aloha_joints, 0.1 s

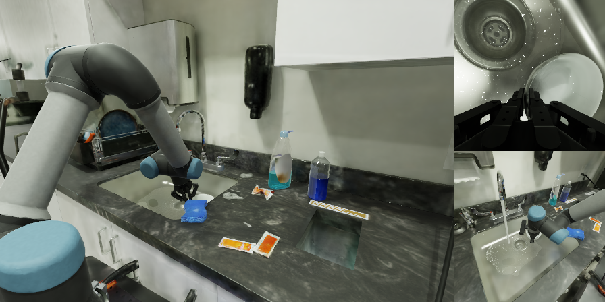R joints -167 -54 109 -153 -103 -34, 577 210 -96, 18 -19 -96, 69 -68 26, 6. Camera -90 -431 413, 80 53 -28, 55 -84 -1
[-2.921, -0.935, 1.898, -2.677, -1.799, -0.585, 0.07]

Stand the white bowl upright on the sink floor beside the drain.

[-2.921, -0.929, 1.898, -2.682, -1.799, -0.585, 0.00]
